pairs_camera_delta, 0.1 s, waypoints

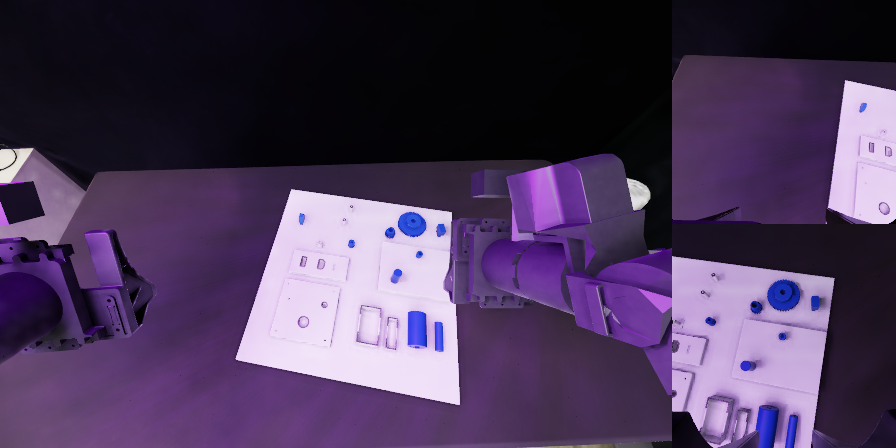R 182 89 404, -6 1 100, 100 2 6, 45. L -255 84 328, -6 -27 96, 100 -7 4, 74. Camera 554, 0 -52 -85

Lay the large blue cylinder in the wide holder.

R: position x=-28 y=+57 z=+38 rotation rx=-18.3 ry=+4.1 rz=+5.2 grip=+1
